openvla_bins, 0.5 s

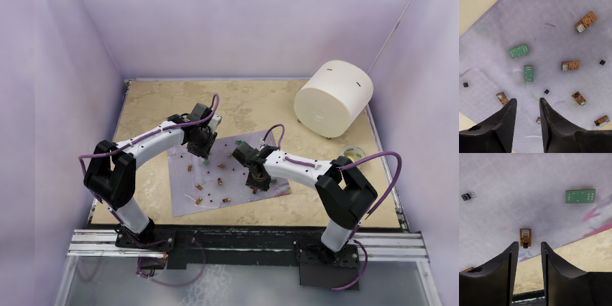R 104 123 937, 13 23 97, 95 25 -18, 26. L -99 4 959, 19 18 97, 90 35 -24, 26. Camera 915, -3 -48 -87

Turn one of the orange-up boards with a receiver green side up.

128 128 128 127 128 128 77 128 128 128 128 128 128 77
